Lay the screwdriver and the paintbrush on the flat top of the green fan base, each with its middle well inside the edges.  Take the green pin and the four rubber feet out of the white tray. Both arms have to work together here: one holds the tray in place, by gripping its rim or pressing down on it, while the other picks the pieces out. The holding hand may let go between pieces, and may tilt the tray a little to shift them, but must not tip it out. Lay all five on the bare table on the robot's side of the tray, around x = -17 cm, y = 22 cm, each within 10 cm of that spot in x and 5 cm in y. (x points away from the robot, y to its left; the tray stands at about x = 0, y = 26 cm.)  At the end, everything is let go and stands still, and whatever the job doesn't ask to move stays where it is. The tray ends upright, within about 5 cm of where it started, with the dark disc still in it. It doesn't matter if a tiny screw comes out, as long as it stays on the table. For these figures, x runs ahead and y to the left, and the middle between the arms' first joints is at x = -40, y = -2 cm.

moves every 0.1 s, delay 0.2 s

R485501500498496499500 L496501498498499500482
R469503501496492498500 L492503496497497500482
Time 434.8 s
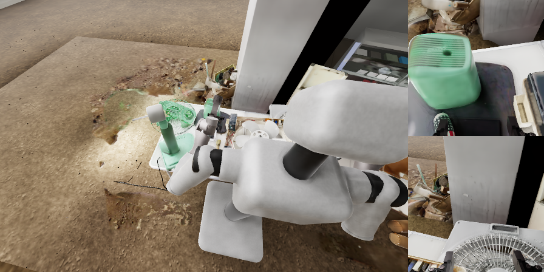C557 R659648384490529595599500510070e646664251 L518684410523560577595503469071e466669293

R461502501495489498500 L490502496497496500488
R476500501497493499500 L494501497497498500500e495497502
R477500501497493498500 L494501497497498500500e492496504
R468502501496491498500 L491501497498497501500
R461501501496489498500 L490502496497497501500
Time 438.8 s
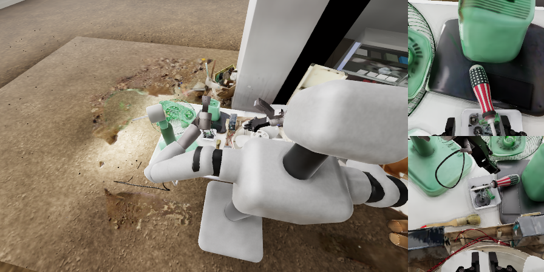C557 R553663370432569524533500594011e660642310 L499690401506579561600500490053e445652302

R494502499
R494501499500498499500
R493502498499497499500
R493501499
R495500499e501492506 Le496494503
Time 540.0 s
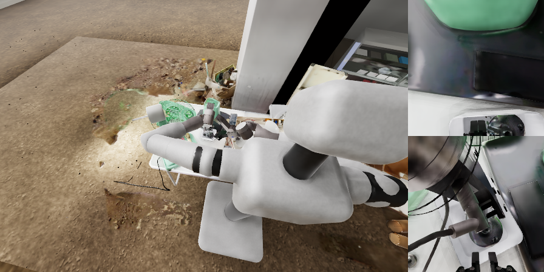C557 R516712388444575536557503582010e623648328 L500715403501593537598507480000e442633328

L500511498
L499505496
L498502492
L498501489
L498501489
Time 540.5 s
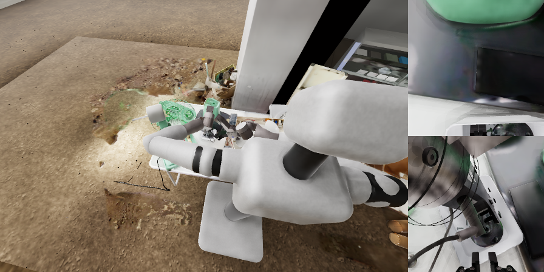C557 R516712388444575536557503582010e623648328 L500721402500593537598507480000e443636327

L498501488
L498501488
L498501490
L498501493
L499497497
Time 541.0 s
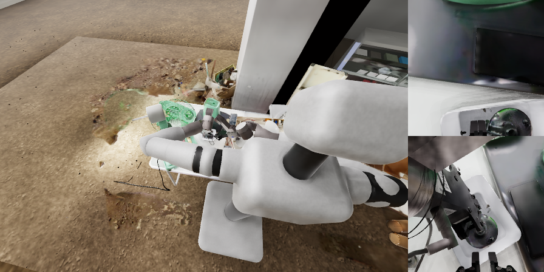C557 R516712388444575536557503582010e623648328 L499721397501593537598507480000e441634325

L499494499
L501492498500502498514
L503491497500503496514
L503494495500503496512
L502498494500502496500
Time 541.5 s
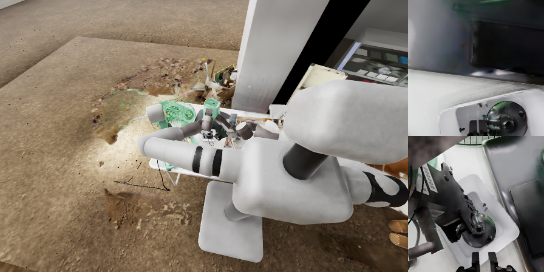C557 R516713388445575536557503582010e623648328 L499719395503593536598505479006e439632324

L502499493500502496500
L501499495500502497500
L500499498
hold
hold
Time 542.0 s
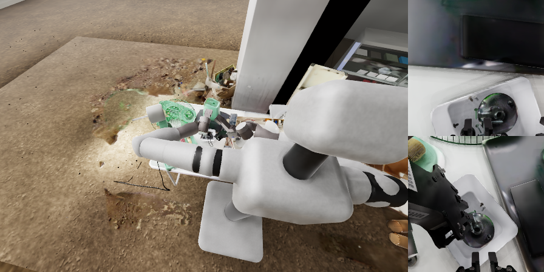C557 R516713388445575536557503582010e623648328 L500718392510593535597499475013e436629321

hold
R500498500 L500497500
R500497500 L500494500
R499496501500497500500 L500494497500496500515
R498495501500495500500 L500496495500492501515
R499495503501495500500 L502498493500492500509
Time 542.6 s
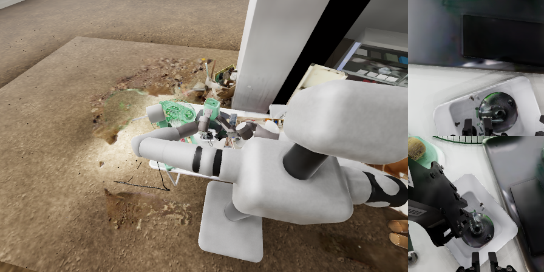C557 R516713387444575535557503582010e623647328 L500717392510593536597499476016e436628321

R499495503500495500500 L504498492499492500500
R499495503500494500500 L502498492499492500500
R499494504501494500500 L504498493500492500500
R498494504501497500500 L502499496500496500500
R498495504 L504500498
